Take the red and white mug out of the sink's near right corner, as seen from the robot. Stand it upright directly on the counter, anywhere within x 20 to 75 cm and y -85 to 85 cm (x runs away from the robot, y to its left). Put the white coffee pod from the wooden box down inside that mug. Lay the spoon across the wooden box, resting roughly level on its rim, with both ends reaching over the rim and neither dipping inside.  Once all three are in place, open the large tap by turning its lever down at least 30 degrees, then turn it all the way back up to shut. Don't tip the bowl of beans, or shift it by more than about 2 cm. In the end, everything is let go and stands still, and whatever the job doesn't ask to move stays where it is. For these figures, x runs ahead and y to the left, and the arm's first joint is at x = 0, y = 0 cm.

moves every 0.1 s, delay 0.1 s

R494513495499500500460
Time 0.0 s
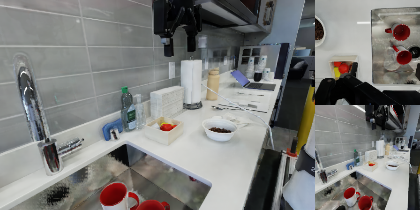C519 R514505346505599510432511427088e619435288

R488526490498500499460
R482537485497500499460
R483532485497500500461
R482534484496501500470
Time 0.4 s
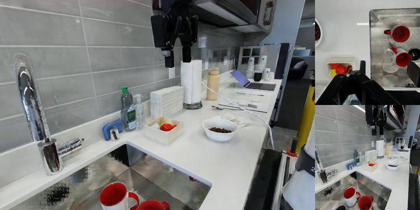C519 R511512343507599509433511426057e617434290

R480535483496501500479
R478540481496501500488
R482532484496501501500
R482534483496501500500
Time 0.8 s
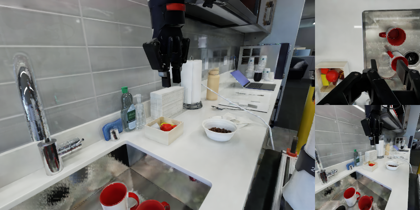C519 R507522339508599506434510426036e612431293

R481535483496502501500
R478540480496502500500
R483532484496501500500
R482533483496501500500
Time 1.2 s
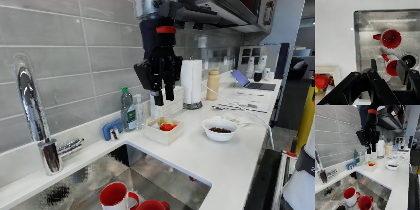C519 R502532336509600504434509426036e606429297

R481535483496501501500
R478540480495502501500
R483532483496502500500
R483534483496502500500
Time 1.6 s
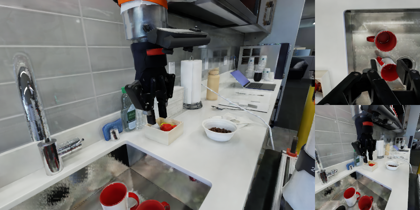C519 R498542332509600501434507425036e598427301

R481535482496502500500
R478539480496501500500
R482531484496501500500
R483534485496501500500
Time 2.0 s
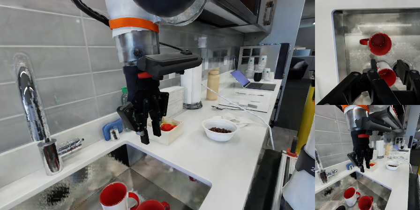C519 R494552327510600498434505425036e589426307

R482536487496502500500
R480541486497502500500
R483532489
R484535491498501499500
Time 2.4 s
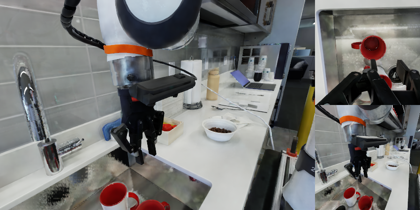C519 R490562323510599494433502426036e580427313

R484538493
R483543493
R486535494
R487537494498500500500
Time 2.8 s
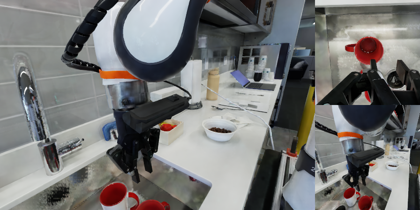C519 R488573322511599493433502426036e570429319

R488540495
R489542496
R490536498
R492533499
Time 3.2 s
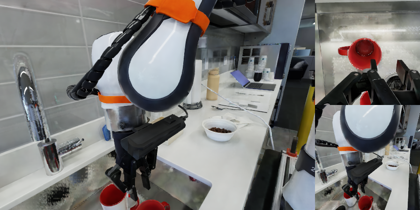C519 R487584320511599492433501426036e561433326

R492529501
R492526501
R493522501
R493519501
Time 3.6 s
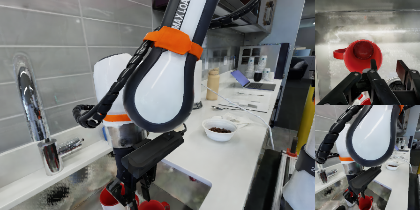C519 R486592319511599491433501426036e554437330

R494515502
R494513503
R495512503
R495511503
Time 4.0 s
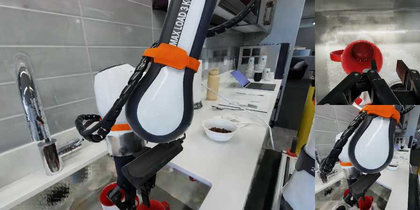C519 R486596319511599491433500426036e551439332

R495511502
R495509502
R495506503
R495503503
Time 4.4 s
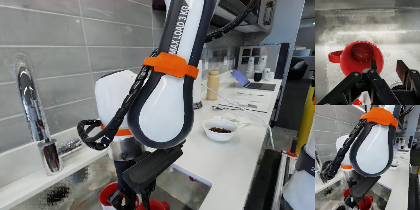C519 R486598319511599491433500426036e549441333

R495501503
R495501503
R496501503
R497501502
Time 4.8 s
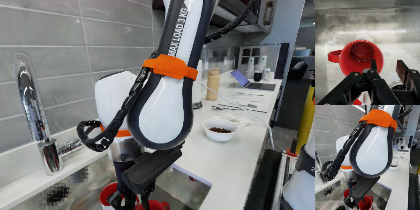C519 R485598319511599491433501426036e548441333

R498501502
hold
hold
hold
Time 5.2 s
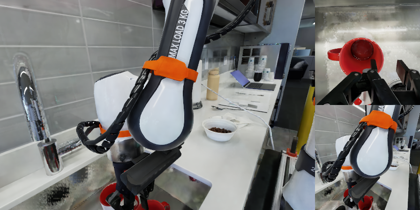C519 R484598320510599492433501426036e548441333

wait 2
R500513500
R499523500
R499530499
R499526499
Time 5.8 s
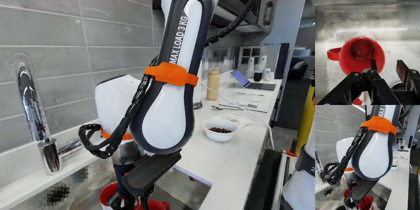C519 R485602320510599493433501426036e545443334

R498523499
R497519500
R497516500
R497514500
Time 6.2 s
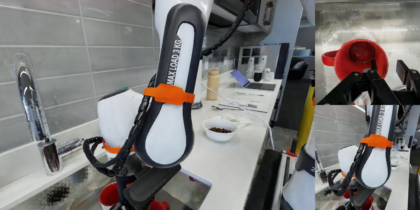C519 R485609320510599492433501426036e540448335

R498513499
R498511500
R498511500
R498510500
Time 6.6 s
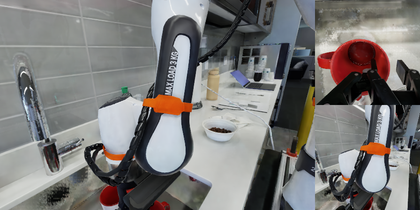C519 R484613320510599492433501426036e538450335

R498508500
R499505500
R499503500
hold
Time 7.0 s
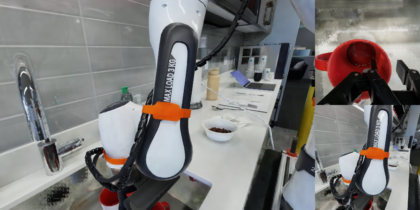C519 R484615320510599492433501426036e536452336

hold
hold
hold
R500499500500500500464
R500500500500500499464
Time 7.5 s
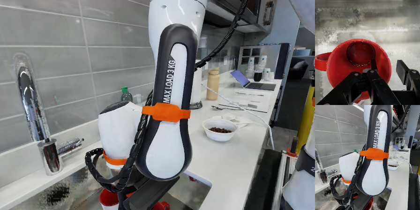C519 R484615320510599492433501426033e536452336

R500500500500500499467
R500500500500500499476
R501500500500500499485
R502500499500500499492
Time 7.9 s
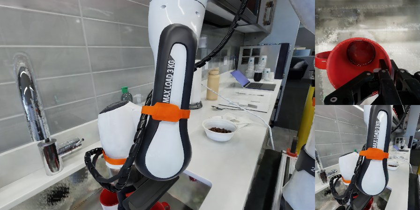C519 R483615320510599492433501426009e536452336

R502500499500500499492
R502500499500500499492
R502500499
R502500499
R502500499
R502500499
R502500499
R502500500
R502477500500497499492
R502454500500494499492
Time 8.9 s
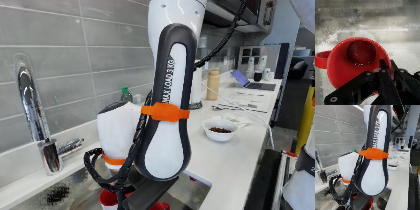C519 R484615320511599492433502426008e537451335

R501432500500492500492
R500415503501490501493
R503429507501492502493
R507427508501492502493
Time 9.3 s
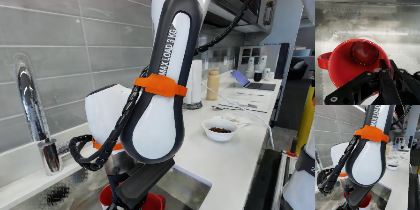C519 R482599319513599493439503421008e545444333

R509427506501491502493
R509420505501490502493
R507413506501489502493
R509410507502488502493
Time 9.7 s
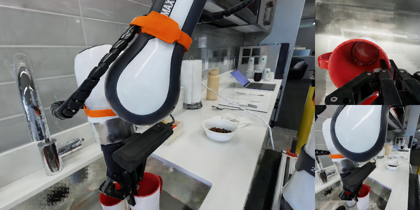C519 R482580319514599494445503416007e559434326

R510410508502487502493
R518415516502484503493
R526421523501481503493
R533441530501481503493
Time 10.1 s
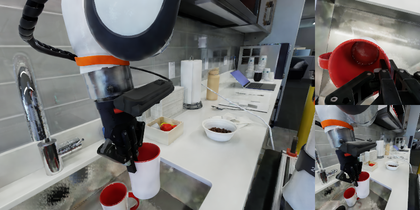C519 R486557321516599498458505409007e575428315

R539459534501482503493
R542473536501482503493
R532484526500487503493
R532489525500487503493
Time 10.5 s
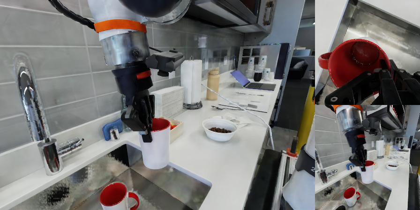C519 R496548330516599503474507404007e588426308

R533491526500487503493
R537492531500485503493
R529491525500488503493
R530491528501487504493
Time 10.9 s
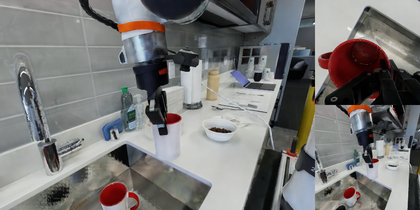C519 R505548337516599503485506401007e595426305

R531491530502486504493
R536491535503484504493
R528492530503487504493
R529492531504487504493
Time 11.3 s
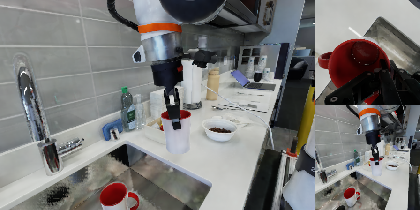C519 R514548343516599504497505400007e602427302

R530492533504485504493
R534492538504483504493
R526493532504487504493
R526494532504487505493
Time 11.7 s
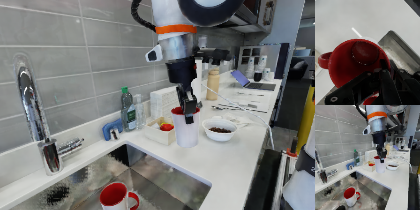C519 R524548351516598506509505401007e608429299

R528496533504485505493
R532498538504483505493
R523498531504487505493
R518510527504489506493
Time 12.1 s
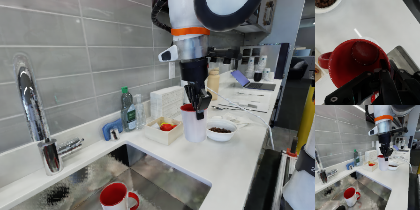C519 R533549358516598508520505402007e613430297

R513521523504490506493
R512529522504490505493
R509524519504492504493
R503523515503494504493
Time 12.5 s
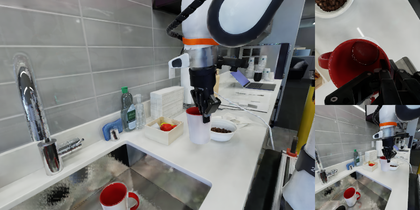C519 R538556361513599511527507404007e613430297

R497520513503495504493
R495519512502496504493
R495518512502497503493
R494515512502497503493
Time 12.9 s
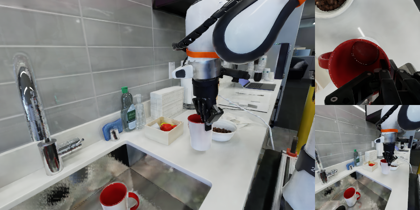C519 R539562361513599511529507404007e610429299

R494512512503498503493
R494510512503498503493
R494509511503499504493
R494508510503499504493
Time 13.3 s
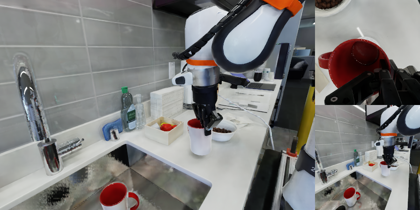C519 R539566362513599510530506405007e605428302

R494508510503499504493
R494505510503499503493
R494502510504499503493
R494499510504499503493
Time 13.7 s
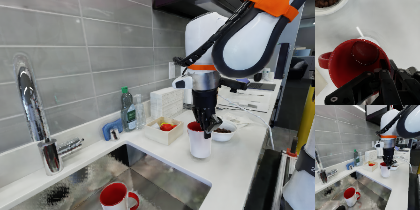C519 R539569362513599510530506405007e603427304

R493498510504499504493
R493497510504499504493
R494497510504499504493
R496498508503499503493
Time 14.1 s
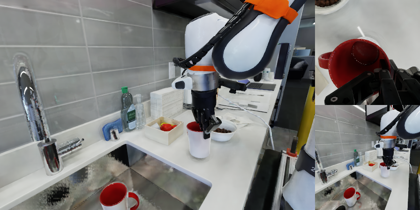C519 R538569363511599512530508405007e602427304

R498498505
R499499502
hold
hold
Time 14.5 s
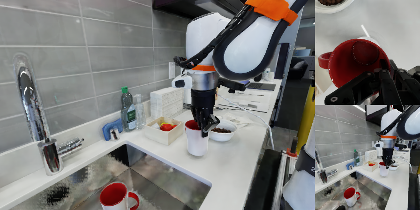C519 R537569365510599514530510405007e602427304

hold
R501502500
R501505500
R501506500
R500508500
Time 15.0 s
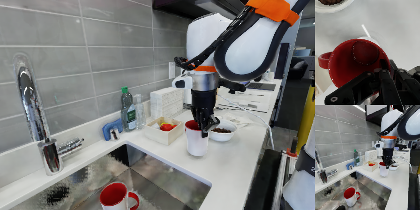C519 R538569365509599514530511405007e601427304

R500510500
R499510500
R499511500
R499511499
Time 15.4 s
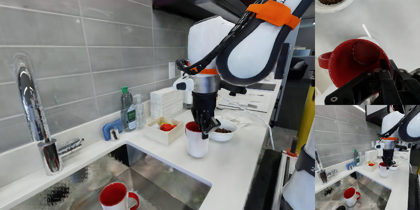C519 R538571365509599514531511406007e600427305

R498510499
R499511499
R499512499
R500513499
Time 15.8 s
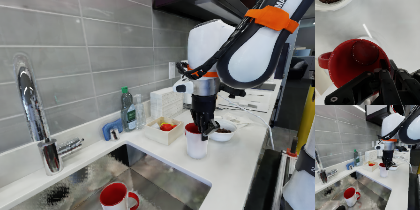C519 R537572365508598515531512406007e598426306

R500500500500500500493
R500500500
hold
hold
R500500499500500500540
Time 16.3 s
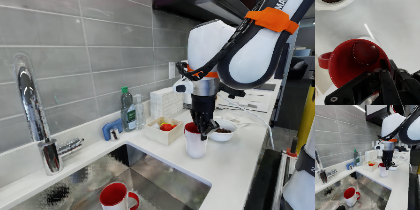C519 R537572366508598516531513406007e598426306

R500500499500500500540
R500500499500500500540
R501500499500500500532
R501500499500500500523
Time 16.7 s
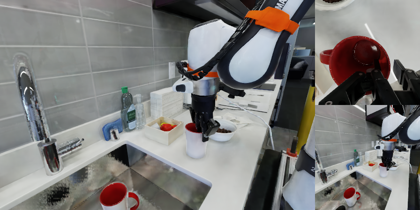C519 R537572366508598516532513406035e598426306

R501501499500500500515
R501501499499500500506
hold
hold
